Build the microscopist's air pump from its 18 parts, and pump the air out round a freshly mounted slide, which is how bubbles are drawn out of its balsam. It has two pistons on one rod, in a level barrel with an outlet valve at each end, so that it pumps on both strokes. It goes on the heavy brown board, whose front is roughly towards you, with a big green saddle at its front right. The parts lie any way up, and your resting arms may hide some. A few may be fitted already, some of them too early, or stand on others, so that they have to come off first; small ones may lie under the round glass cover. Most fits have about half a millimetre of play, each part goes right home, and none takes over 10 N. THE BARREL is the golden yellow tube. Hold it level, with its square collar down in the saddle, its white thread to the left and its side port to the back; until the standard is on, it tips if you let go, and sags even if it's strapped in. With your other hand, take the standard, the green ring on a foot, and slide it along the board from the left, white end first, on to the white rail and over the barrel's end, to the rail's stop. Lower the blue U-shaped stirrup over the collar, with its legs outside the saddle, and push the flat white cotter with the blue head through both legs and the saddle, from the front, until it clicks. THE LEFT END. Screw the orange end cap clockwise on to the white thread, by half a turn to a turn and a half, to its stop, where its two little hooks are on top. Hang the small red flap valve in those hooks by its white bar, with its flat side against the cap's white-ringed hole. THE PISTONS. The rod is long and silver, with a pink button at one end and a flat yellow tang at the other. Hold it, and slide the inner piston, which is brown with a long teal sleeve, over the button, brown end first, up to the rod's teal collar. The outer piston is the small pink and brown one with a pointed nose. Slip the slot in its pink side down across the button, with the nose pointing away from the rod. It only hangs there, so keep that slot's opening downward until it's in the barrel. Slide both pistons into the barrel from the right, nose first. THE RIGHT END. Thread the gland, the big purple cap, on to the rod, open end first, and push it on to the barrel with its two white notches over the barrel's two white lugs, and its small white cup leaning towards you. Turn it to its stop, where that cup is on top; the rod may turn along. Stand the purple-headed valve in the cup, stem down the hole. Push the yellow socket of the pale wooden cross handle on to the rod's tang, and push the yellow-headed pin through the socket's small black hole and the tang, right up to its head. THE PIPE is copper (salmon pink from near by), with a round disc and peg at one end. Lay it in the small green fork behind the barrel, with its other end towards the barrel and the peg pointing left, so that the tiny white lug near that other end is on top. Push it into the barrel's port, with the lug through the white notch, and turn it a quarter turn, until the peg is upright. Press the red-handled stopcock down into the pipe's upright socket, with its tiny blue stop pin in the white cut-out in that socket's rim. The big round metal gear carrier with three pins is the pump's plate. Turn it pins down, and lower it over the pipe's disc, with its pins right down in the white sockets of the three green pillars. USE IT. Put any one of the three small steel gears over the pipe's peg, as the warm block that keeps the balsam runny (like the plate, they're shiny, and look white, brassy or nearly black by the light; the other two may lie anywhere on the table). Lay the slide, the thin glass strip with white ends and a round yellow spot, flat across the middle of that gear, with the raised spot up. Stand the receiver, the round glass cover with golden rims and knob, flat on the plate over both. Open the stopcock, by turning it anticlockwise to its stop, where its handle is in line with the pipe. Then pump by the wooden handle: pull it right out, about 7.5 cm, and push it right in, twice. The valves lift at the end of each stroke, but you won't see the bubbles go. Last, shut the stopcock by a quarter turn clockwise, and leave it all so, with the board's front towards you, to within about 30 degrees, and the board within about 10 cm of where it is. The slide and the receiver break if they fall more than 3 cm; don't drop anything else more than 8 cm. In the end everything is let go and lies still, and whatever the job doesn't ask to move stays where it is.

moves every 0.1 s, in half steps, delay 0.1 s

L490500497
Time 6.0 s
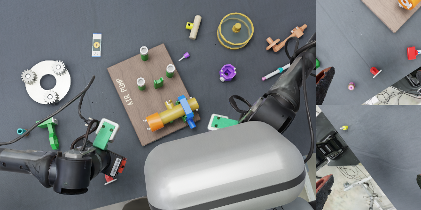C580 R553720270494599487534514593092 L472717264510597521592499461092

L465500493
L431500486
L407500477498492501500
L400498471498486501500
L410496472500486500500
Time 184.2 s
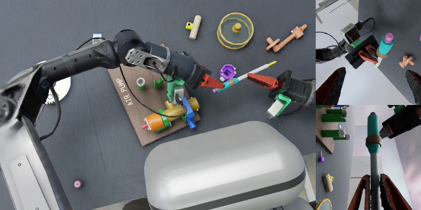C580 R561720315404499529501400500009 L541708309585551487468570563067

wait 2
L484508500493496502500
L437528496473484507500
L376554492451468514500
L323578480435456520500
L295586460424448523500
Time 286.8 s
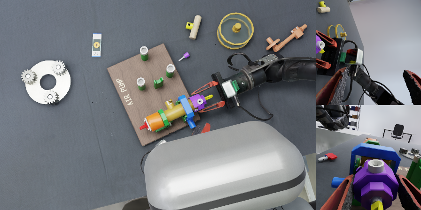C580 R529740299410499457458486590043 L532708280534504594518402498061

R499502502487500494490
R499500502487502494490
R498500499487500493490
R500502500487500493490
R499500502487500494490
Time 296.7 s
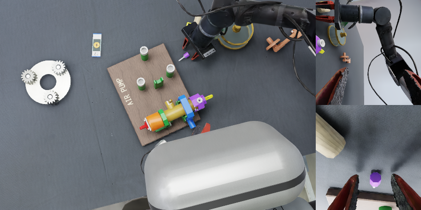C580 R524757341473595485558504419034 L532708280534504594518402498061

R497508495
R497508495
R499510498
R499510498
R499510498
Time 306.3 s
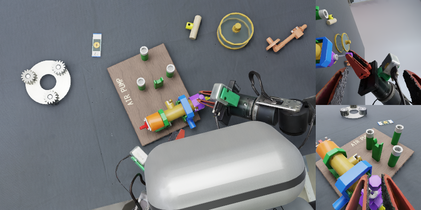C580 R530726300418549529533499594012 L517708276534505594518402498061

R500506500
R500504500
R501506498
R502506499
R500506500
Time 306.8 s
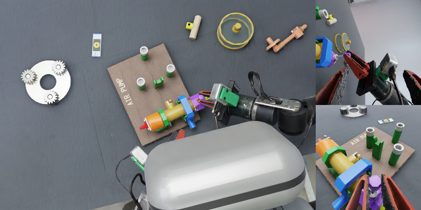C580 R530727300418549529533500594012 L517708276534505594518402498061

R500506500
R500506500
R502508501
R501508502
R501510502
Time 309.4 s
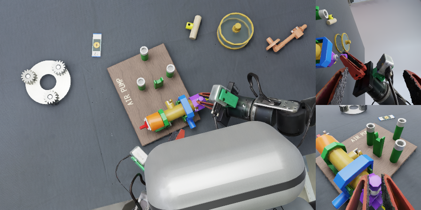C580 R530729300419550529534500594012 L517708276534505594518402498061

R505502503
R505502503
R505502503
R506502502
R506500500
R504500499
hold
R500500500
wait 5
R500504500
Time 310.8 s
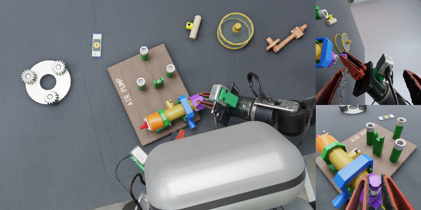C580 R530729300419551529534501594012 L517708276534505594518402498061

R500506500
R498504499
hold
R500506500
R500508500
R500508500499500502490
R500508500
R500508500
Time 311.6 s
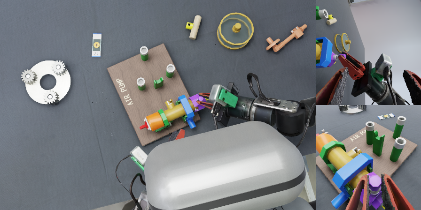C580 R530730300419550529534501594012 L517708276534505594518402498061

R500506500
R500506500
R501506498
R499506498
R499508498
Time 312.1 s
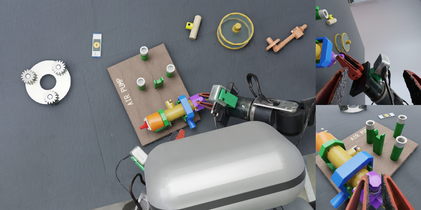C580 R530731300418550529534501594012 L517708276534505594518402498061

R500508500
R500508500
R500506500
R502508501
R503510503
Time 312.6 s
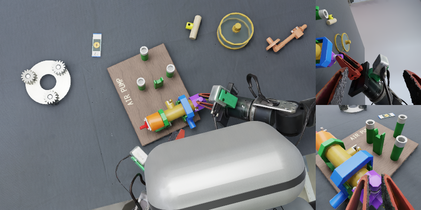C580 R530732300418549529534501594012 L517708276534505594518402498061

R502510501
R504510501
R504512499497502497490
R506514500
R506516500
R506516500
R506518500
R508520502497502495490
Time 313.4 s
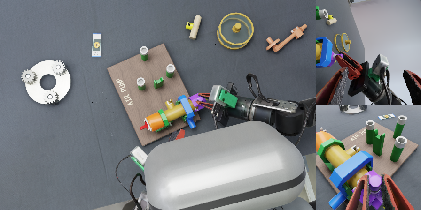C580 R530732300418549529534500594012 L517708276534505594518402498061

R508520502495504495490
R500500500500500500490
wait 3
R500502500500500500540
R500502500500500500540
R500502500500500500537
R499500498500500500518
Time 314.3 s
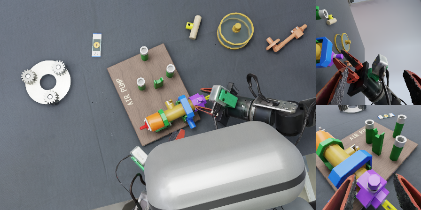C580 R530732300418549529534500594052 L517708276534505594518402498061

R498498499500500500505
hold
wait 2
R521482489
R544468481
R547444486
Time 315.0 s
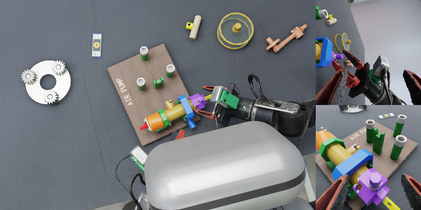C580 R534730298418549529534501594057 L517708276534505594518402498061

R539430494502500499500
R518448503
R508480508
R503498505
hold
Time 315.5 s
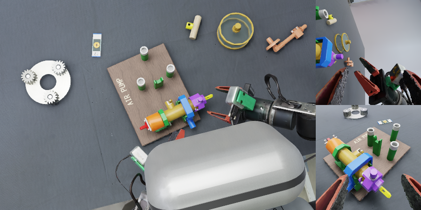C580 R538721297418549529533501594057 L517708276534505594518402498061

hold
R502504509501500496500
R503516530501500488500
R500524554503500480500
R498522572504498476500
R493510573504496476500
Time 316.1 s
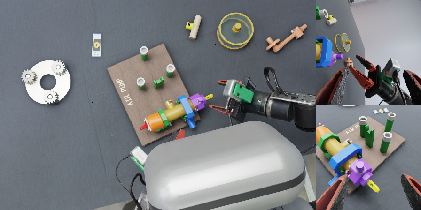C580 R540726305425560528532496595057 L517708276534505594518402498061

R493500566503498480500
R490494545503498488500
R492492521
R494496507
R496498501
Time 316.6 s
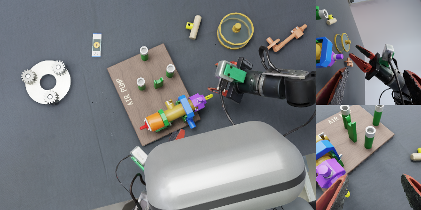C580 R540726314431567529531491595057 L517708276534505594518402498061

hold
hold
hold
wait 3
R500506506
R501520521498500493500
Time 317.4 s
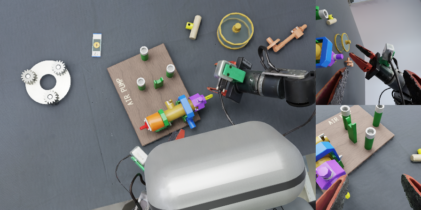C580 R539727315432567529531490595057 L517708276534505594518402498061

R502538540497498487500
R497546559496496484500
R497554574494498482500
R494554585494498484500
R491552589491498485500
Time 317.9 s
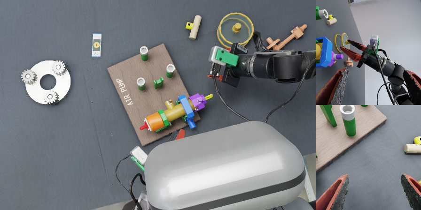C580 R541740330442578524526490596057 L517708276534505594518402498061

R489546590491498487500
R485536589490500489500
R481524586489500493500
R479514581492500498500
R477506572493502502500
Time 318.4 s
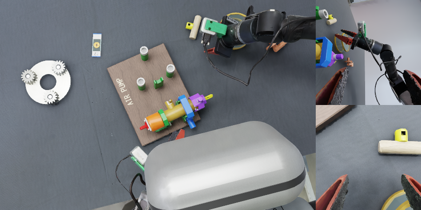C580 R539749351450585516524497597057 L517708276534505594518402498061

R480502559495502503500
R484498545
R487496526499502504500
R491498510
hold
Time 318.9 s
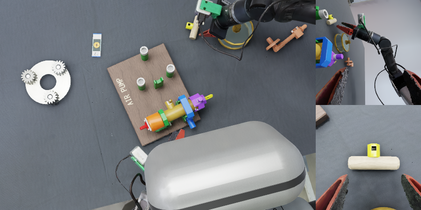C580 R536749361449585514526500597057 L517708276534505594518402498061

hold
hold
hold
hold
hold
R500500500500500500534
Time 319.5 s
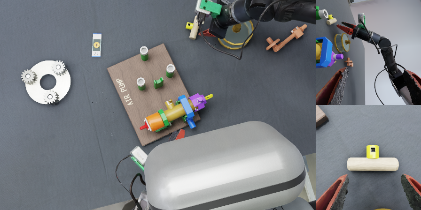C580 R536749361448584514526500597057 L517708276534505594518402498061

R500500500500500500533
R500500500500500500520
hold
hold
hold
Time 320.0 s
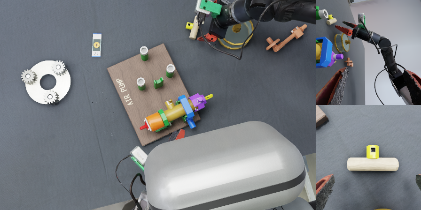C580 R536749361448584514526500597090 L517708276534505594518402498061

hold
R496508499
R494514500
R489518501501500498500
R490520499
R492516498
R494514500
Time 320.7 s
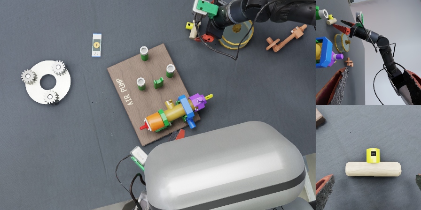C580 R534752361449585514526500597090 L517708276534505594518402498061

R495514503
R494514500501500498500
R492514498
R492512498
R496512501
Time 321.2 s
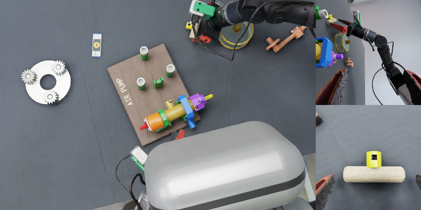C580 R532754362449585514526500597090 L517708276534505594518402498061

R498510501
R496508499499500498500
R496508499
R494508498
R498508499
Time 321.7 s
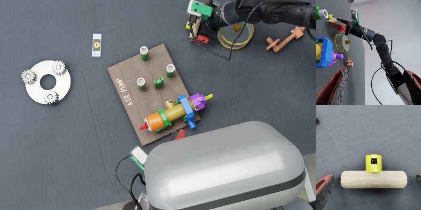C580 R531756362450585514526499596090 L517708276534505594518402498061

R498508499
R498508499
R498506499
R499506498
R498508499
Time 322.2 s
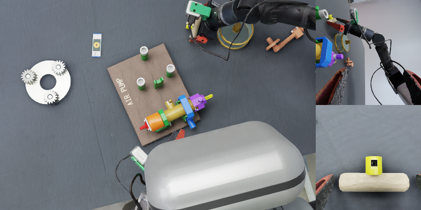C580 R531757362450585514526499597090 L517708276534505594518402498061

R498508499
R498508499
R498506499
R498506499
R496506499
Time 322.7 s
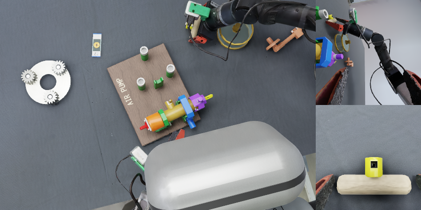C580 R530758363450586514526499597090 L517708276534505594518402498061

R498506499
R499504498
hold
hold
hold
R501502498501500498460
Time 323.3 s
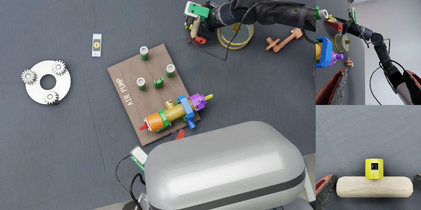C580 R530759363450586514526499597090 L517708276534505594518402498061

R501502498501500498460
R500500500500500500460
R500500500500500500460
R501500498500500500460
R501500498500500500460
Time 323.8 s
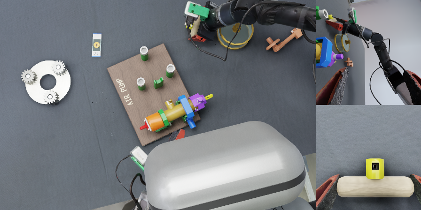C580 R530759363450586514526499597075 L517708276534505594518402498061

R502460501
R501418502498502501490
R503392511
R509388519
R509394513
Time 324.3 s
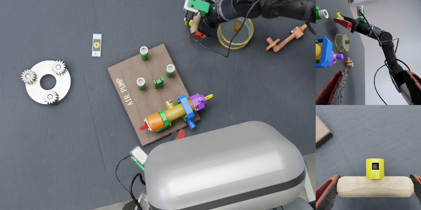C580 R529743361450586513526501597075 L517708276534505594518402498061

R506394510
R505430512
R505468512
R507494504
R506498502
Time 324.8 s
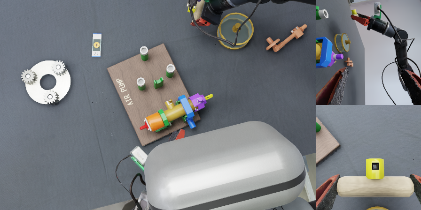C580 R529730363450585514526499597075 L517708276534505594518402498061

R506498502
R504498501
hold
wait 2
R502504499502498499490
R509514496505496497490
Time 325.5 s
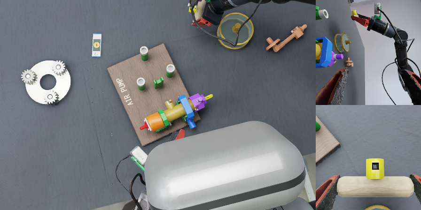C580 R530730362450585514526500597075 L517708276534505594518402498061

R517526490509492496490
R527542482516488496490
R534552474520484495490
R538556465522482495490
R540558457524478496490
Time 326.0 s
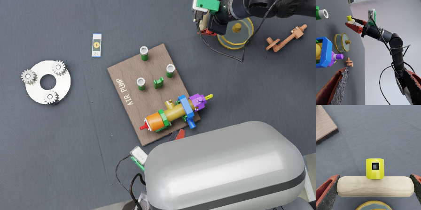C580 R536739358451585521515484598075 L517708276534505594518402498061

R541556447526476496490
R540550436527474499490
R536542427529472501490
R536532420529470501490
R531522413529470501490
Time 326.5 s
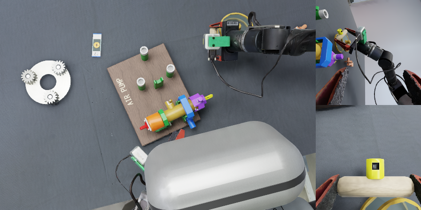C580 R543748343445578531492458591075 L517708276534505594518402498061

R526510410528470505490
R520500408525470507490
R518490410523472506490
R515482413523476508490
R511478418521478508490
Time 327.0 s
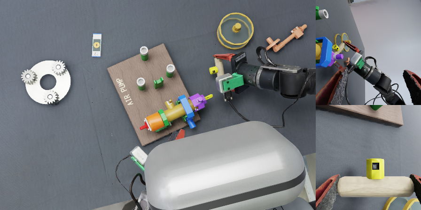C580 R546746322432565534475436573075 L517708276534505594518402498061

R511478428517480507490
R505478441513484506490
R505482456509490504490
R503490474507492504490
R501496488
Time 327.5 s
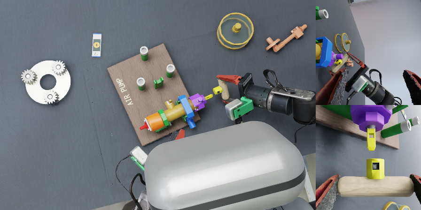C580 R548741310425558532470428562075 L517708276534505594518402498061

hold
hold
hold
hold
hold
R497500497
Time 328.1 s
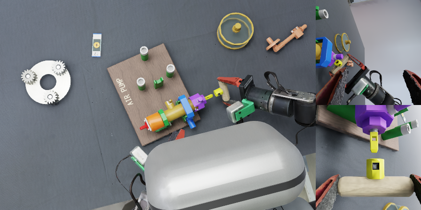C580 R548741309425558532470427562075 L517708276534505594518402498061

R495500497
R493500496
R493500496
R493500496499500502490
R491500496
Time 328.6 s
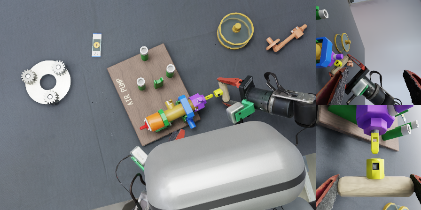C580 R548741309425558532470427561075 L517708276534505594518402498061

R492500498
R492500498
R494500498
R494500498
hold
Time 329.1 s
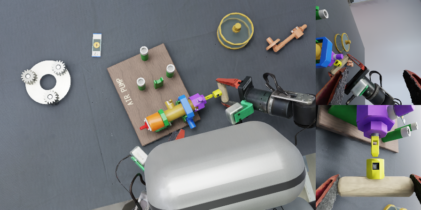C580 R547741308425558532470427561075 L517708276534505594518402498061

hold
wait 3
R496500499
R497500497
R495500497
R495500497
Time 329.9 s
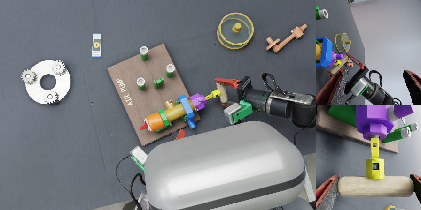C580 R546741308425558532470427561075 L517708276534505594518402498061

R493500496
R495498497
R495498497
R497500497
R495500497
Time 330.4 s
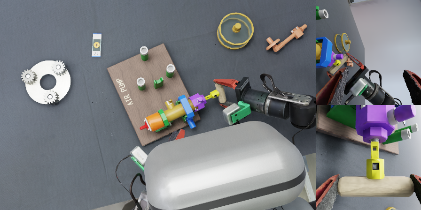C580 R545741308425558532470427561075 L517708276534505594518402498061

R495500495
R495498495
R493498494
R493498496
R495500497
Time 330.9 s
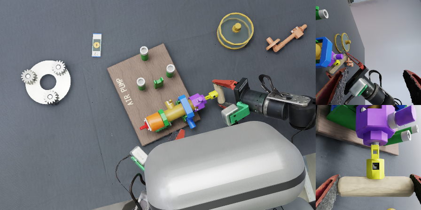C580 R544741307425558532470427561075 L517708276534505594518402498061

R497500497
R495500497
R495500497
R495498495499498502490
R495498495
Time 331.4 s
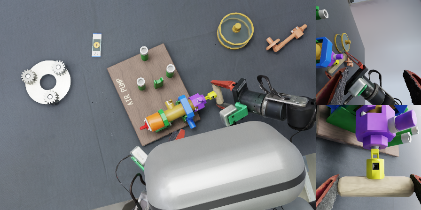C580 R543741307425558532470427561075 L517708276534505594518402498061

R497500497
R495498497
R495498497
R493498494
R493498494
